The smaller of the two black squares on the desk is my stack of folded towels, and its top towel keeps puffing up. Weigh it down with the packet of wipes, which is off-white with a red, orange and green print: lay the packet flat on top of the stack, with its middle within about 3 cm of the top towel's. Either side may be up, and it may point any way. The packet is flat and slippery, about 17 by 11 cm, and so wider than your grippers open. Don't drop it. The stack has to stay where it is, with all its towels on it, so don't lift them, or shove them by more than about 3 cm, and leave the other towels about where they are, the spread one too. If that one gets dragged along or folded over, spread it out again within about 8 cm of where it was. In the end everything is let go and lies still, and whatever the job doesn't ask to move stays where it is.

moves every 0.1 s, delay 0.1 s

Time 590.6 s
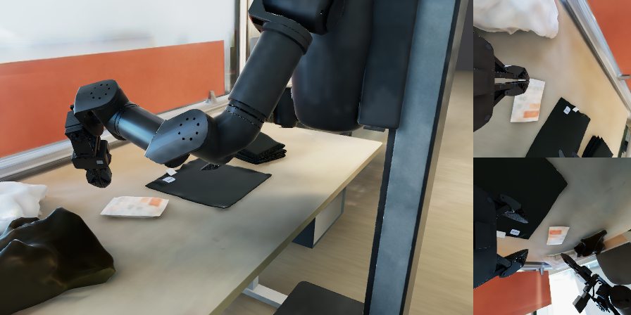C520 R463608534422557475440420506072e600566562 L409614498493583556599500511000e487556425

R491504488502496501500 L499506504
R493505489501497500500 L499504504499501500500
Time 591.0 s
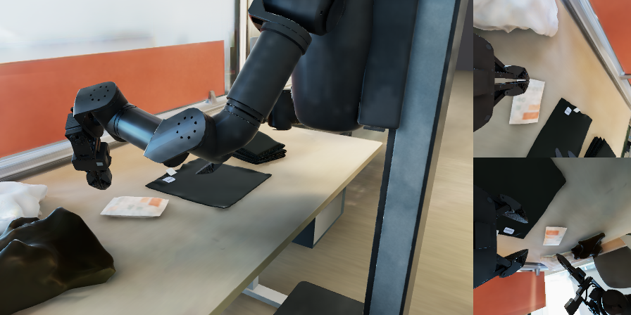C520 R460610530422557472441420502072e596567562 L408616500494584555599501510000e486556427

R491505490502497501500 L499506504
R491504488501496501500 L499505504499501499500
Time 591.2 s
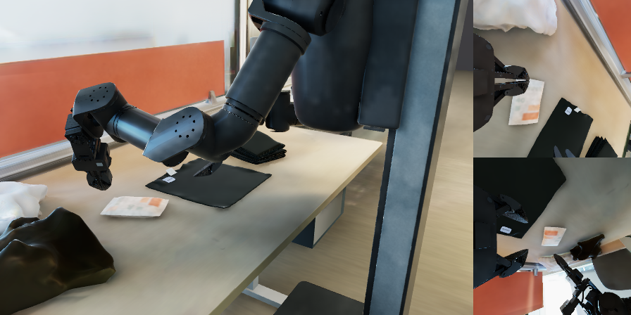C520 R458611528423557471441419499072e594567561 L408617501495584554600501509000e486556428

R491505489501496501500 L499505504
R490505490502497501500 L499505504499501500500
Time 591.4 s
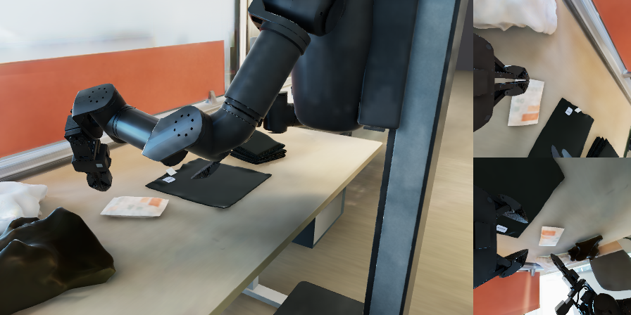C520 R457612525423556469442419497072e592567561 L408618501495584554600500508000e485555429

R491505489502497500500 L499506504
R492504489501497500500 L499505504499501500500
